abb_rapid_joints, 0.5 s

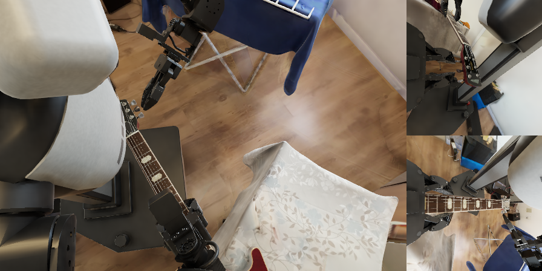R joints 8 -96 18 -147 -19 16 52, 176 -176 28, -21 45 -87, 90 44 1, 51. L joints 117 121 72 -86 -35 -76 -3, 106 151 -41, -62 -68 -39, -32 67 -67, 24. Camera 241 -220 749, 4 30 -95, 99 -13 0
T_ROB_R: MoveAbsJ [8.5,-96.2,18.4,-147.4,-18.6,15.9,52.2], vmax, fine, tool0;
T_ROB_R: g_MoveTo 51.1;
T_ROB_L: MoveAbsJ [117.0,121.1,71.9,-85.5,-34.7,-75.8,-3.5], vmax, fine, tool0;
T_ROB_L: g_MoveTo 24.2;

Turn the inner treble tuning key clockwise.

T_ROB_R: g_MoveTo 10.4;
T_ROB_L: MoveAbsJ [105.0,123.0,54.4,-90.6,-6.1,-65.3,-31.1], vmax, fine, tool0;
T_ROB_L: g_MoveTo 24.0;
